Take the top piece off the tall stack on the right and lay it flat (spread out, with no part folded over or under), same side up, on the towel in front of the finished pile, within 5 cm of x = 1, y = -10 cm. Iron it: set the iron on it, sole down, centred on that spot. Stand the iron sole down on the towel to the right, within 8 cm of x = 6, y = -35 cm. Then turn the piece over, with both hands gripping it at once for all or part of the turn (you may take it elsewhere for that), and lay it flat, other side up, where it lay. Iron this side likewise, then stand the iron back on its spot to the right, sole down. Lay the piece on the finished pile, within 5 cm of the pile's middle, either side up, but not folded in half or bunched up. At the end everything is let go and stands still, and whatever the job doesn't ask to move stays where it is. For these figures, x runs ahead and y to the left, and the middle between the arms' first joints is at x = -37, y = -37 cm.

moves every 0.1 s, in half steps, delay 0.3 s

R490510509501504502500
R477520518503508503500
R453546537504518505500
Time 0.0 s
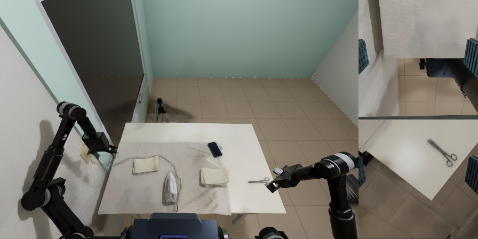C547 R624709338501595531575479562086 L401709367502600499600498503085

R434566556505526509500
R426578562505528509500
R422582564505530509500
R420582564505530509500
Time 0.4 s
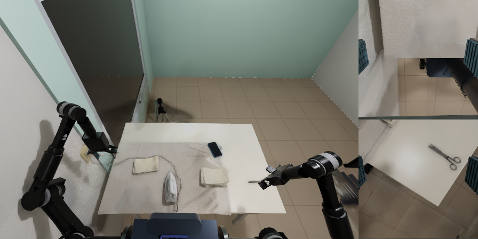C547 R617716344502594533583480553086 L401709367502600499600498503085

R420582564505530509500
R416584559505530509500
R413584556507530508500
R409582549511526509500
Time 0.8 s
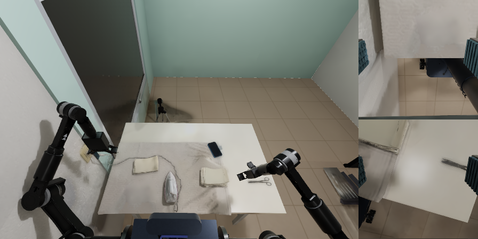C547 R601733358504593537594484529086 L401709367502600499600498503085

R404582542516524510500
R399580531521518508500
R394580523527514506500
R393576514529512505500
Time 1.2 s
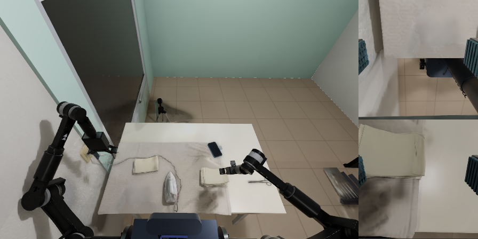C547 R583750371508590543599490504086 L401709367502600499600498503085

R396572509529510505500
R415558503523508505500
R428546499516506503500
R456530500509504501500
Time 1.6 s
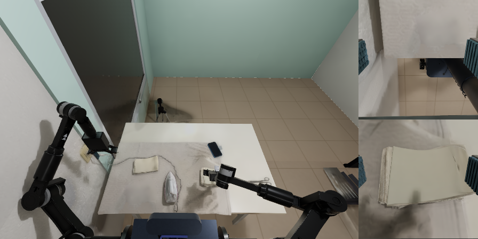C547 R561766377510579561599496488086 L401709367502600499600498503085

R473518496503500501500
R489508499
R496504499
hold
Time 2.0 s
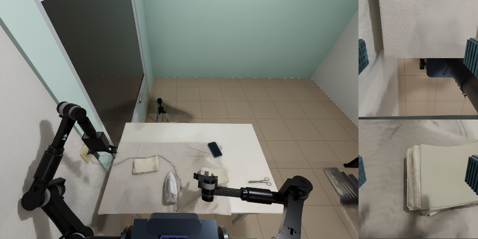C547 R549774377512572568599499484086 L401709367502600499600498503085

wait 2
R509520510501500502476
R517538520501500502476
R524554528498500501460
R527564531498500501470
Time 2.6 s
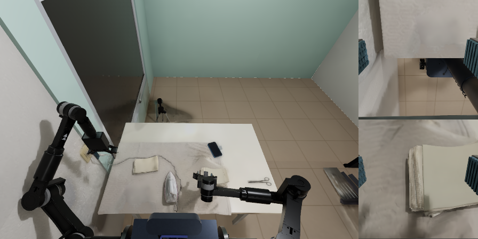C547 R549775378511572569599500484082 L401709367502600499600498503085

R521558520500500500477
R509548508500500500494
R503538501
R500532500
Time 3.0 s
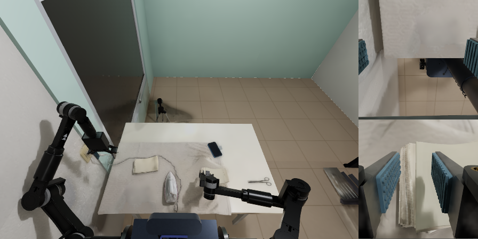C547 R553786384511572569599501484027 L401709367502600499600498503085

R499518498
R499506498
hold
hold
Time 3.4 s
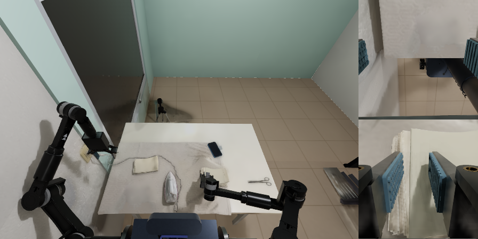C547 R554794384511572569599500484024 L401709367502600499600498503085

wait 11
R500500500500500500476
R500500500500500500476
R500500500500500500488
R500500500500500500493
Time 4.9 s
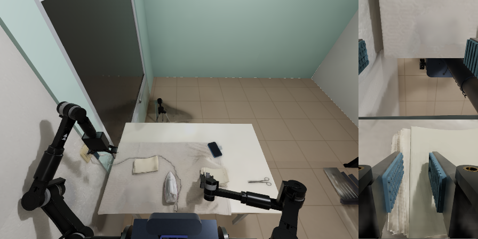C547 R554794384511572569599500484018 L401709367502600499600498503085

R500500500500500500493
R500500500500500500493
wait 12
R507474502
R514450504
R520428508
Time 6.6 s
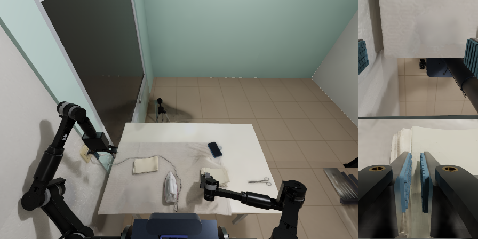C547 R554794384511572569599500484008 L401709367502600499600498503085

R524416509
R523404511502496499493
R523398513502494499493
R526394515500494500493
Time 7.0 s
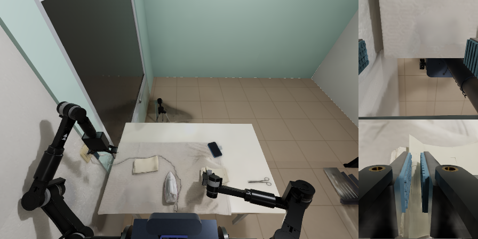C547 R557783385511572569599500484008 L401709367502600499600498503085

R525394517500494500493
R505394515503492501493
R487394513503490501493
R439418506502478499493
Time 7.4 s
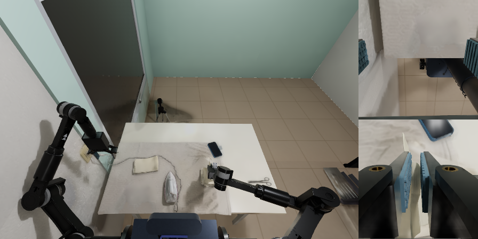C547 R562762387508572569599499489008 L401709367502600499600498503085

R393444502501466497493
R372466496501464496493
R367480493501466497493
R369484493501466497493
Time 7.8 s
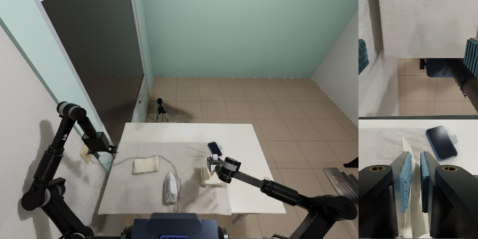C547 R554743389499572570600499503008 L401709367502600499600498503085

R368482491501466497493
R367484492501466497493
R367486492501466496493
R367494492501466496493
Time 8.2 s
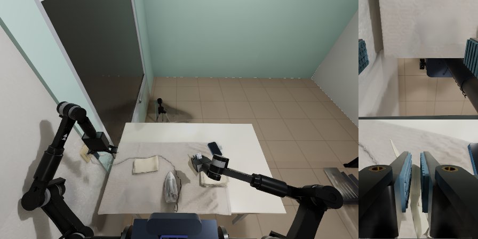C547 R526738388483571568596496529008 L401709367502600499600498503085

R367502492501466497493
R379514492501464497493
R390522492503462497493
R399530494503460497493
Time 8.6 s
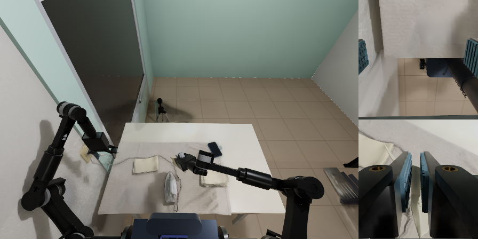C547 R498736387468571562585493552008 L401709367502600499600498503085

R401538493504458499493
R405544494504460499493
R407548493503460497493
R405548494501460497493
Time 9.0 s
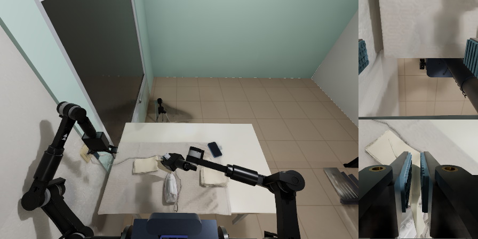C547 R474740386452571552565488575008 L401709367502600499600498503085

R407550493502460499493
R410552488504458499493
R410556483501458497493
R437568464496478499493
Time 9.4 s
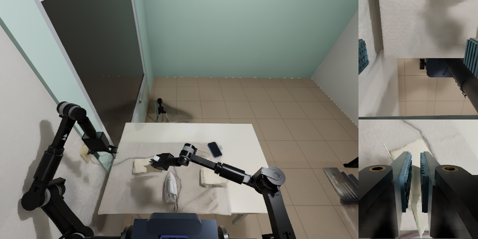C547 R454750385440571537537484591008 L401709367502600499600498503085

R467580444492498503493
R483584436494500502493
R488580432494498500493
R487574430492498501493
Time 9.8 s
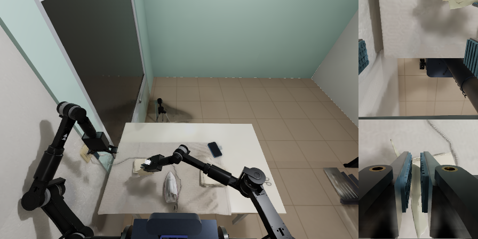C547 R439764381434571523517484597008 L401709367502600499600498503085

R486572425492500501493
R487570422492500501493
R486568420492498503493
R486566420492500503493
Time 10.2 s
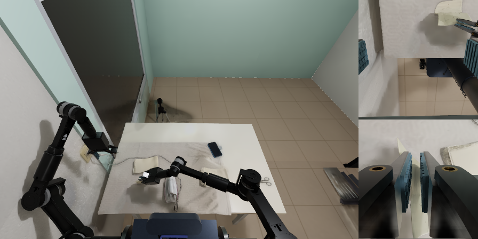C547 R436780366433572519517489598008 L401709367502600499600498503085

R489566422492500501493
R487564424494498500493
R487558429494500502493
R491540448
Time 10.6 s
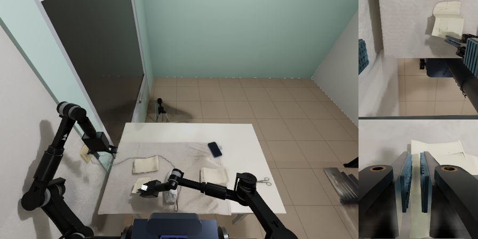C547 R433795349432572515517495598007 L401709367502600499600498503085

R496524468496498501493
R497510486
R499504496
hold
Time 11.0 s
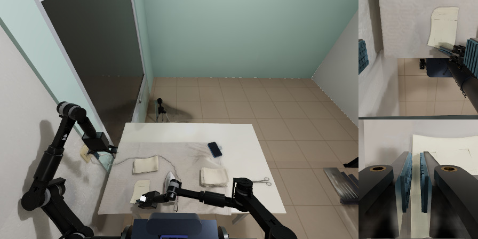C547 R431805337431572512517499599007 L401709367502600499600498503085

hold
hold
hold
R500500500500500500517
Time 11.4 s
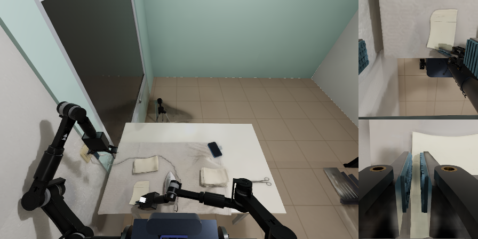C547 R431805335431572511516500599007 L401709367502600499600498503085

R500500500500500500517
R500500500500500500515
R500500500500500500505
hold
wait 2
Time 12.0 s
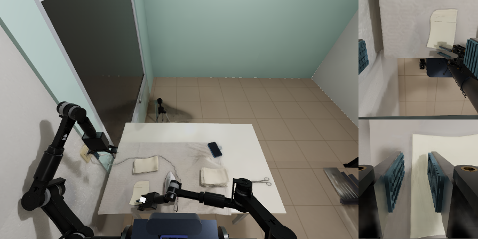C547 R431805335431572511516500599022 L401709367502600499600498503085

R509476501
R517454501
R531420504 L516504503
R544396506 L531510504
R561392520501502497507 L560520510
R574398532503504497507 L584530512
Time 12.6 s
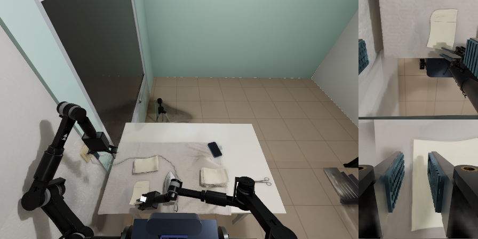C547 R433798335431572511516500599022 L401709367502600499600498503085

R587408545503504495514 L597538514
R596418555501504496510 L602542515
R599420558499506496515 L603546512
R600422560501508496511 L601550511
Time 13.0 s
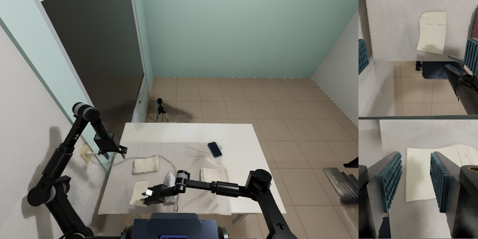C547 R447777338432573512517500598029 L416714370502600499600498504085

R600424555501508496516 L600554509
R604428552499506496511 L598556510503498501500
R613438549498506494514 L595560508505498503500
R620450544498508494509 L594564509505498503500
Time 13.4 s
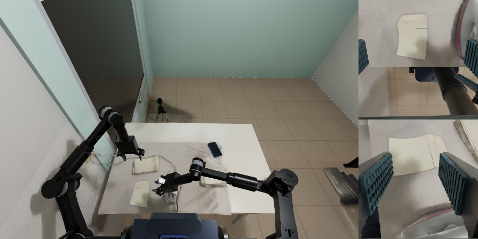C547 R468760349436575514521499598046 L438724373502600499600498503085

R625466539499508496509 L591566508
R631476532498508494506 L590570506503498501500
R630486531498508494507 L588570505504498501500
R624492524499508496505 L588570505504498501500
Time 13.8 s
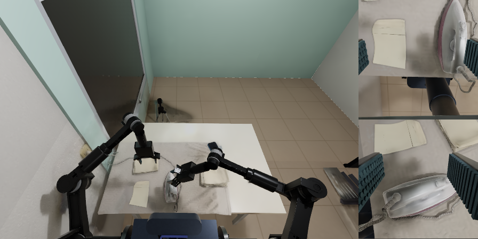C547 R492748359439578516525499597060 L458737375501600502600499506085

R599496520499506496505 L575562505
R577496517499506496500 L566556501503500501500
R549498509 L549542503
R527500506 L538530500501498502500
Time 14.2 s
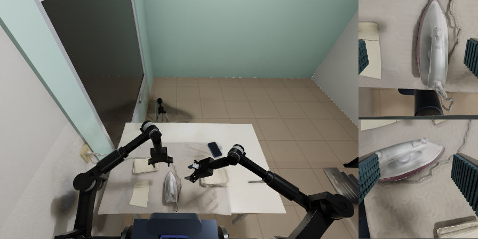C547 R519746364443580518529499596066 L477752376500600505600499508085

R511500503 L522518501
L511508501
L504502499
hold
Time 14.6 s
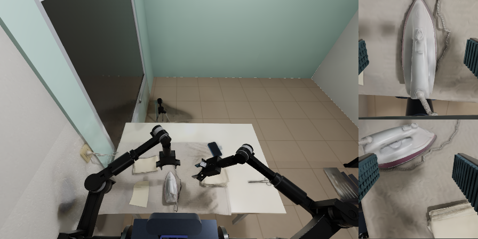C547 R528745366445581519531499595067 L486760377499600506600500509085

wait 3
L501518489496500499492
L503536476489500499492
L504558461482500497479
L505572450478500497485
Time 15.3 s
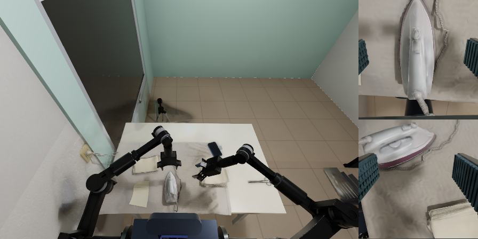C547 R528745366445581519531499595067 L487762376499600506600500509084

L505570458480500498485
L503562472485500499495
L503556482494500500500
L499552492
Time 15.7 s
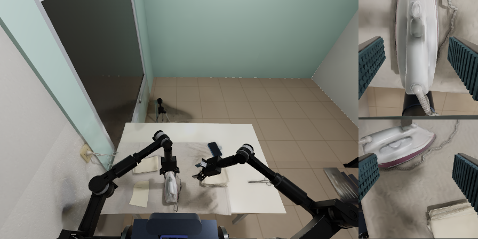C547 R528745366445581519531499595067 L488774368501600493600500510060

L499540498
L500530500
L500516500500500500460
L500504500500500500460
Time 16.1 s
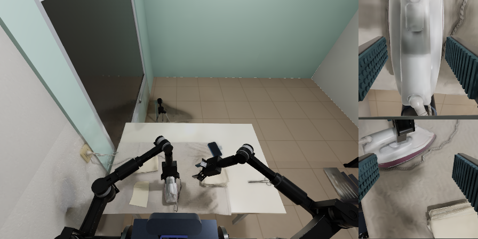C547 R528745366445581519531499595067 L489786365501599488600500509056

L500500500500500500460
L500500500500500500468
L500500500500500500468
L500500500500500500468
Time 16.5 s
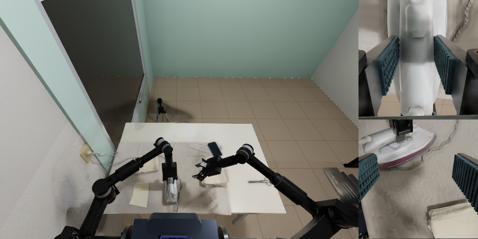C547 R528745366445581519531499595067 L488789365501599488600500510033

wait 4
L492480496
L484462490
L456464487
L432472485500502500490
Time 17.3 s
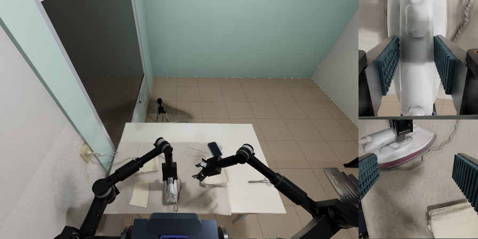C547 R528745366445581519531499595067 L488788365501599488600500510033

L405484487500504500490
L393496487
L386498487498502501490
L388498487498504501490
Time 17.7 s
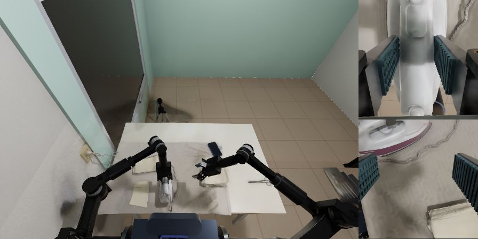C547 R528745366445581519531499595067 L477782362501599488600500508033

L390500486
L393500487500502500490
L410504490500504500490
L430510492
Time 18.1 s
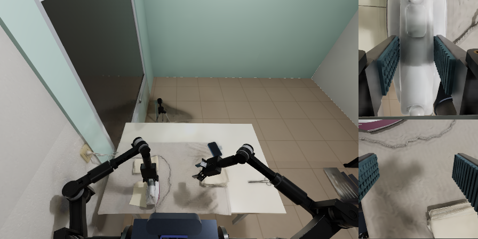C547 R528745366445581519531499595067 L454781359500599488600500505033

L454520494
L471528495500502500490
L484528497
L489526497
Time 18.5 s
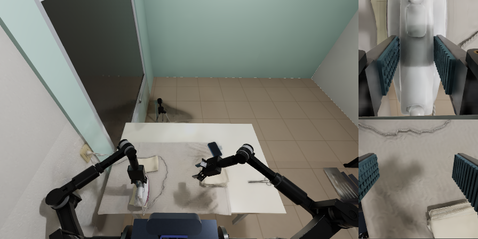C547 R528745366445581519531499595067 L437783357500599488600500503033

L493514498498502501514
L497502499498502501514
L499500498500500500513
L500500500500500500507
